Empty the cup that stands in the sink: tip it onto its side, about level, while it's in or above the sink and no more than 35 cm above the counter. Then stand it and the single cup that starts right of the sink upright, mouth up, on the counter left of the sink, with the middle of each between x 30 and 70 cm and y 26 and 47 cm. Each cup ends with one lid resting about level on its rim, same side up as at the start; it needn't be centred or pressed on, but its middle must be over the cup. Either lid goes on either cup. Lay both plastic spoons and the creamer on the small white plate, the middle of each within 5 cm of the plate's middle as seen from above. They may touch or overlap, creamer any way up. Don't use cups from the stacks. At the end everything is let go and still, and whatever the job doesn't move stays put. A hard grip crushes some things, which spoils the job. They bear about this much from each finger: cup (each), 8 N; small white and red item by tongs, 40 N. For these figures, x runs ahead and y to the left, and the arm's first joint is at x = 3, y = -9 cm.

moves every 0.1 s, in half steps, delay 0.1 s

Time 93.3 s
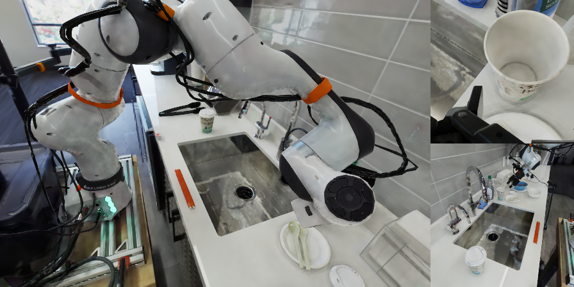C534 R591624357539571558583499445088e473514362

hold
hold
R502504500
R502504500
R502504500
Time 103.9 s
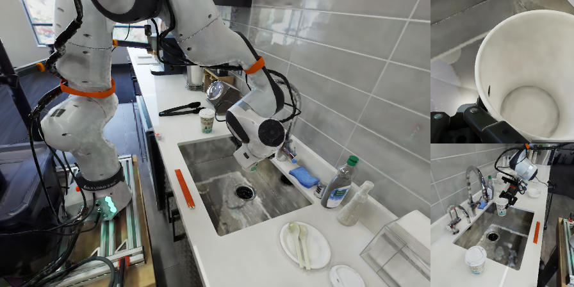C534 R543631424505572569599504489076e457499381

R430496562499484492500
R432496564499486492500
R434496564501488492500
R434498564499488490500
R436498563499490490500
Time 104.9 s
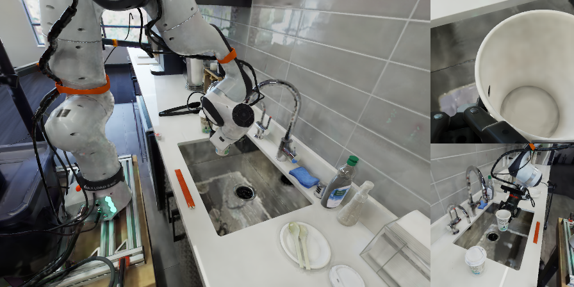C534 R515631450490571570599505510076e447495387

R436500561499492490500
R436500561499492490500
R436500561499494490500
R438500561497494490500
R438500561497494490500
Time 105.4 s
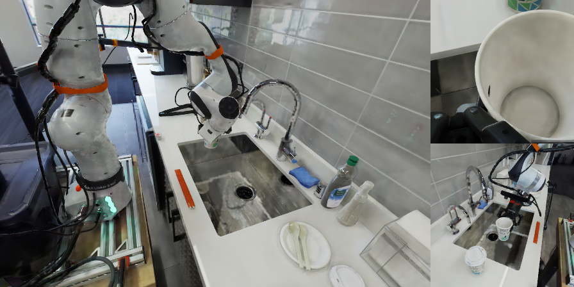C534 R501631462485570570599504517076e442493391

R438498561497494490500
R438498561499494492500
R438498561499494492500
R440500561499494492500
R440502561499494490500
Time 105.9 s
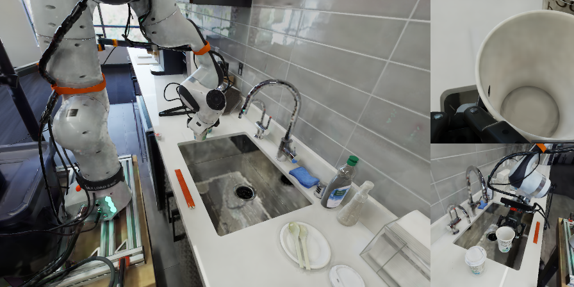C534 R488630475481570569597504523076e438493394

R440502561499494490500
R438502563499494492500
R438502563499494492500
R440502563499494492500
R441508565499494492500
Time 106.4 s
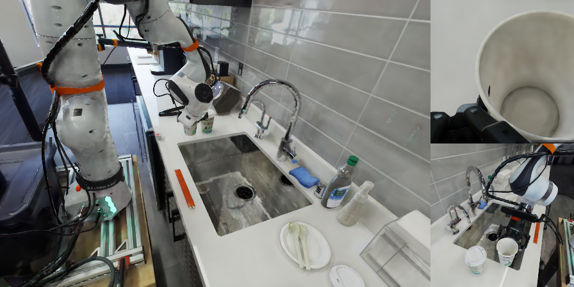C534 R474630487477570568596503528076e435492397

R445514568501494492500
R453518567501496492500
R473534553501498494500
R489548541
R504546529
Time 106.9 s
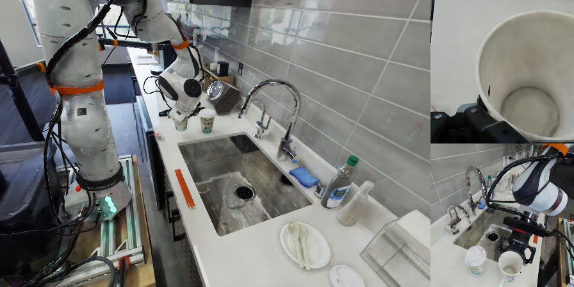C534 R462631496475570567594502533076e434493400

R511550522
R514548518
R516544516501502494500
R516540514501502494500
R519536512501504494500
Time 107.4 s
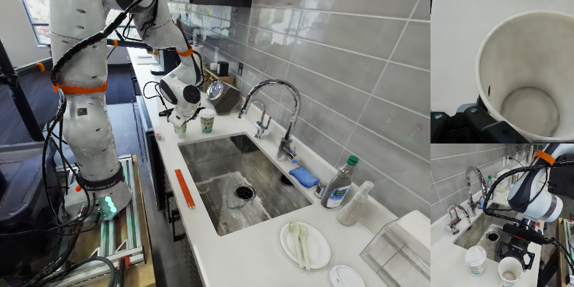C534 R461637497474570567594502534076e440496404

R519534510499504494500
R517530510499504494500
R517528510499502494500
R515528508499502494500
R515524508499504494500
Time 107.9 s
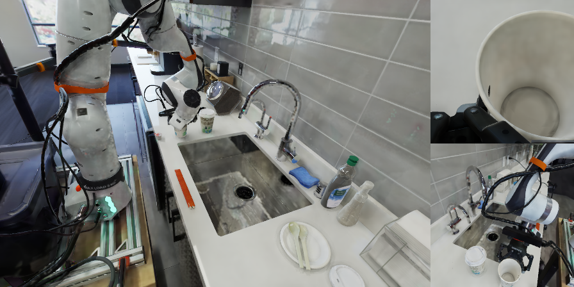C534 R461641497474570567594502534076e443498406

R515520510499504494500
R515516510499504494500
R515514510499502494500
R515514510499502494500
R515514510499502494500
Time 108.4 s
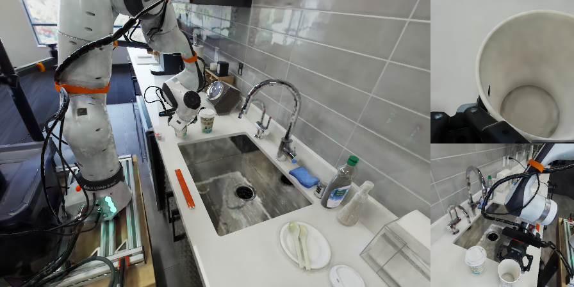C534 R461642497475570567594502533076e445498407

R511512509
R505510507
R501506504
hold
hold
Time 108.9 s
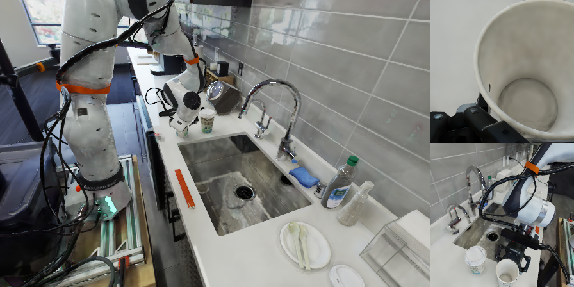C534 R463644498477571567595500532076e447500408

hold
R498496500
R498496498
R498496498
R500496498
R500496498
R500496498
R500496498
R500496498500500500512
R500496498500500500512
R498496498500500500509
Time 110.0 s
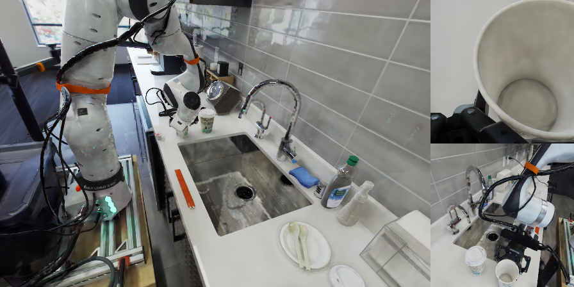C534 R463644498477571567595500532084e447500408

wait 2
R496500498
R496500498
R496500498
R496500498
R496500498
R505476476
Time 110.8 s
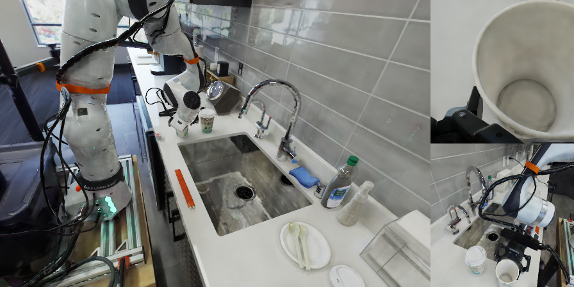C534 R463643498477571567595500532088e446499407

R514450455
R520424434
R526402421
R504400434495494493470
R480406451488488486470
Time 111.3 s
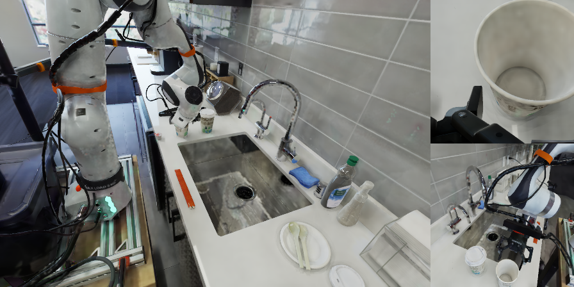C534 R467635491478572566595499532086e437495401

R448422483479480477474
R427434507473474472483
R419448518467472470493
R423456521466470468500
R432470514466470469500
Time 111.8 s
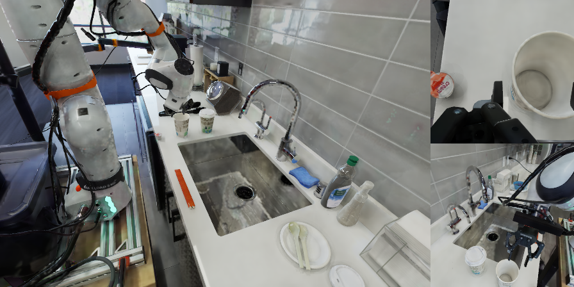C534 R457622490481583552589491545058e417489392

R438482508466470469500
R444500497465470471500
R447516489465470473500
R450536478463470477500
R456548468462470479500
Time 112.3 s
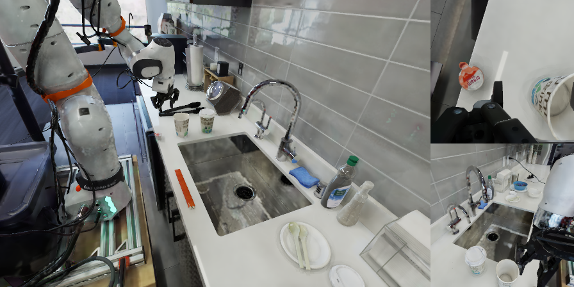C534 R444619492491595530575487565058e406490390

R471542472471478488500
R477542475475480493500
R481542477478482497500
R480542481478482499500
R480538485480484501500
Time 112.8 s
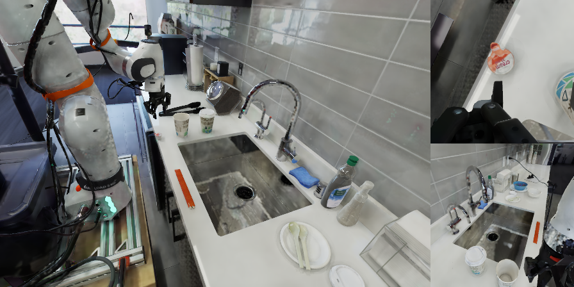C534 R438626486499599514564490576058e405490392

R483530492484488502500
R484524496487490504500
R486520498487492504500
R486518498487492504500
R486518498487492504500
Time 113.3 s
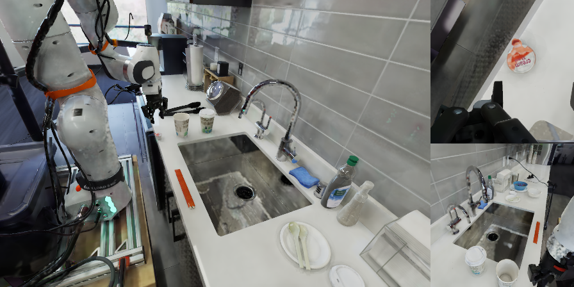C534 R435631483501600506559494580058e408490394

R486516500489490505500
R488514502489492505500
R489510507491494505500
R493506509493496505500
R495502511495496507500
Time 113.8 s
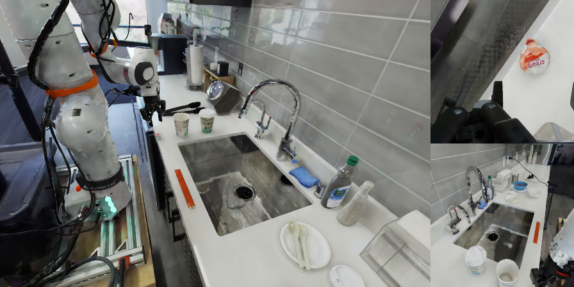C534 R434634481503600502556497582058e410490396

R496498514495496507500
R496498514497496508500
R496498514497496508500
R499498512497498506500
R499500508497498506500
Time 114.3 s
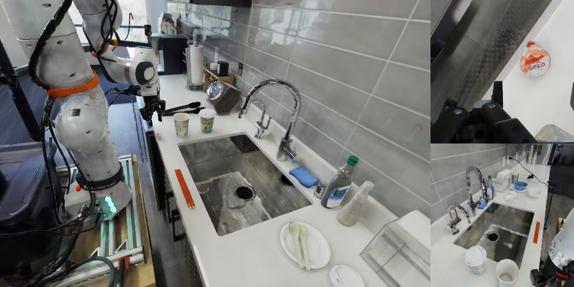C534 R433634482502600501556498583058e411490396

R497500506
R498502502
hold
hold
hold
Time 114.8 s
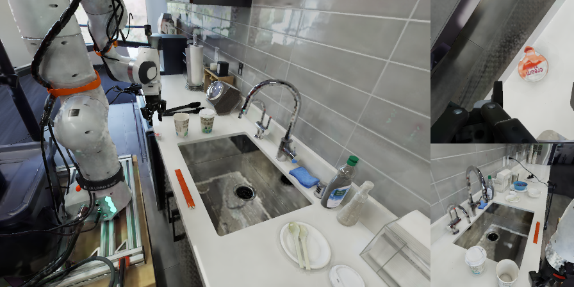C534 R433634483499600500556501583058e415490398

R502498496
R502498496
R502498496
R502498496
R502498496
R508528499500492498500
R512556500500484498500
R508570503502484500500
R493582511505490509500
R480582516506496515500
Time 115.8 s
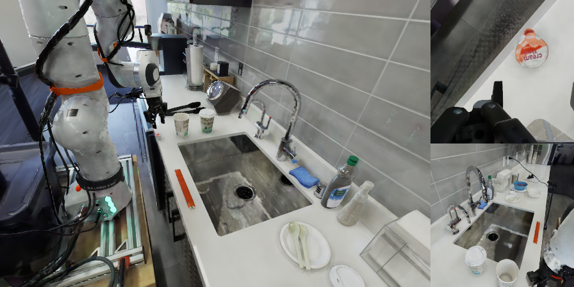C534 R437638482507600498548499588058e423491400

R473574519504500517500
R471562523504502515500
R473546525505502511500
R475534525505504509500
R477526521503504506500
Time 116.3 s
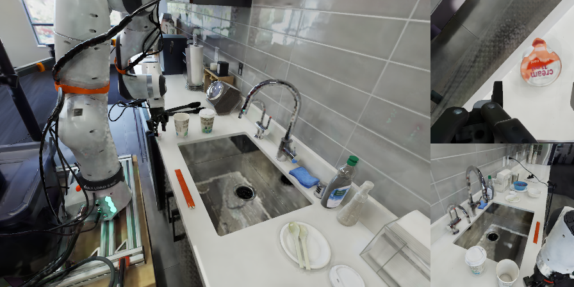C534 R437648482503600498545500589058e439496406

R479526520503504504500
R482528518503504504500
R482530516503504504500
R482532516505504507500
R480532516505502507500
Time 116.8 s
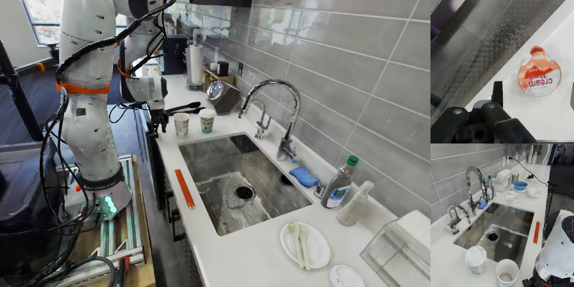C534 R437651483503600498546501589058e442498409

R480528514505502507500
R480522514505504507500
R480518514505504507500
R480514514503504506500
R480514514503502504500
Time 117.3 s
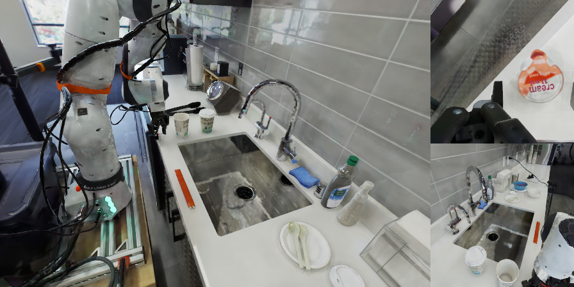C534 R437653483502600498546500589058e444500411

R480512514503502504500
R483512510503502504500
R487510506
R496506503
hold
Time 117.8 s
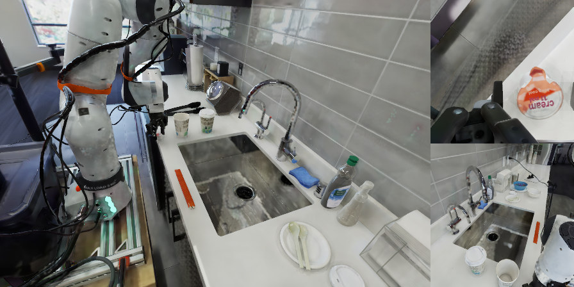C534 R435655484500600500546500589058e445501412

hold
hold
hold
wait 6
R500496498500500500469
R500496498500500500469
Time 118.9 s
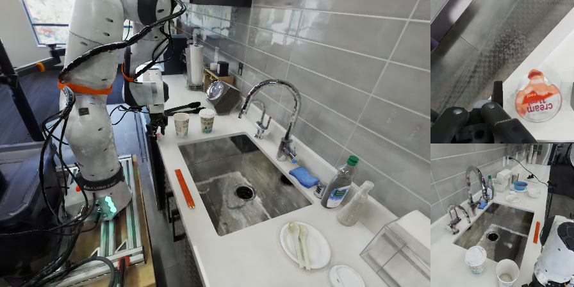C534 R435655485500600500547500588056e446501413

R500496498500500500473
R500496498500500500482
R500498498500500500491
R500498496500500500492
R500500496500500500492
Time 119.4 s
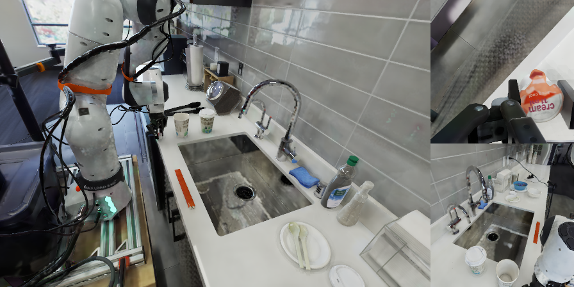C534 R435655485500600500546500589035e445501412

R500500496
R500500496
R500500496
R500500496
R495460509
R491418525
R491378537
R495354540497498494490
R510352532497498492490
R519356523495498491490
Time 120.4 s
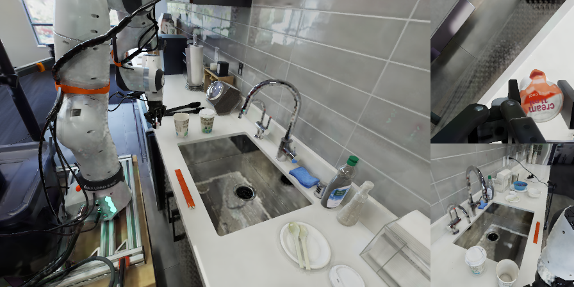C534 R432639491496600502548500588035e435495405

R547386498495498491490
R567412478497500494490
R575434467
R580456458
R575474449498502502490
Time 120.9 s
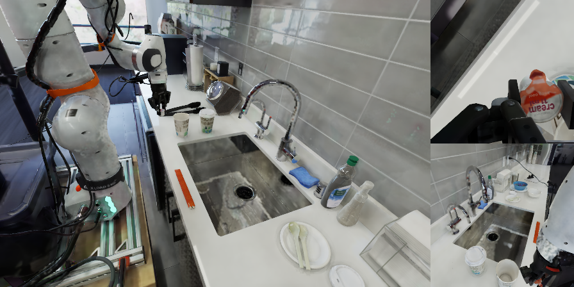C534 R441622489501600501549499587035e410490396

R569486446
R565490446
R565492446498502504490
R563490447
R565492446500502504490
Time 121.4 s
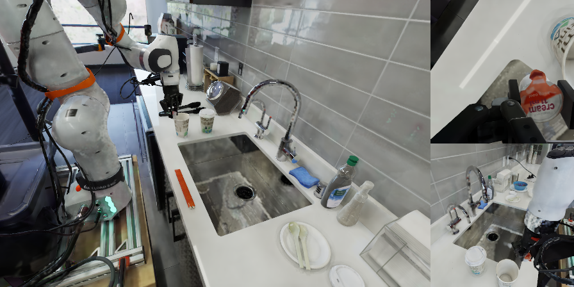C534 R457621479502600500552499586035e406490393

R567492446
R567494446499502506490
R567494444
R567496444499502506490
R567498444
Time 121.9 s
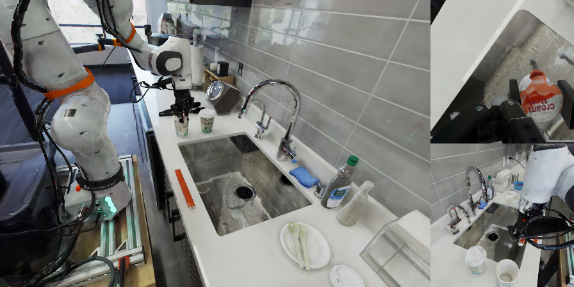C534 R472620468502600500554499584035e407490392

R568500442500500504490
R568502440500500504490
R568504438
R570504436498500502490
R572506436
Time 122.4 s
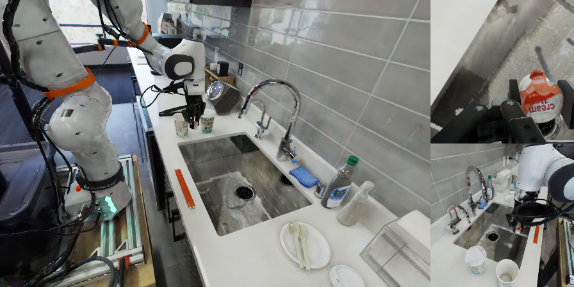C534 R485620456501600501557499582035e409489391

R572510438
R572512438500498502490
R572516440
R572520440
R574522439500498504490
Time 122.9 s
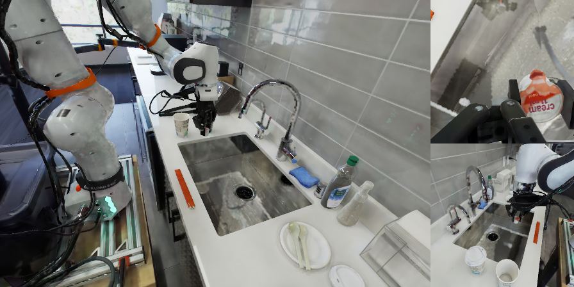C534 R498620443502600500558499581035e413489390

R574522439
R576520441
R578520443501498506490
R582518444501498506490
R582520444501498506490
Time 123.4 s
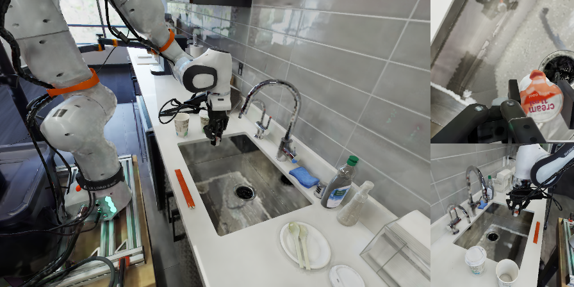C534 R509622429502600499560499580035e419489389

R584522442
R584524442
R582524440
R582526438501498504490
R583526436
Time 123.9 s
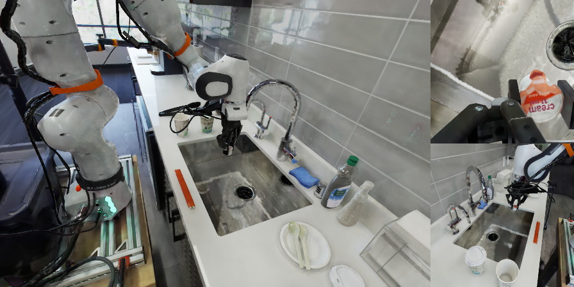C534 R521624416502600500561499580035e428490387

R583526436
R585528434
R585530432
R585530432500498504490
R583532430
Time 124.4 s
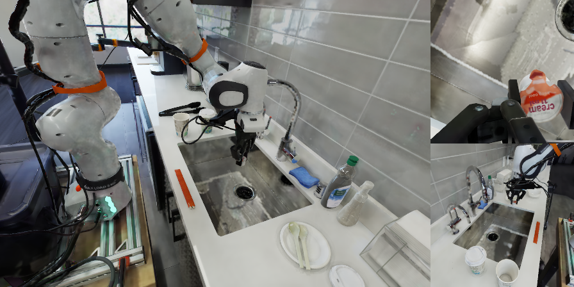C534 R533625403502600500561499579035e438491383

R584532428
R584532428
R584534426
R582534424499498506490
R582536424499498506490
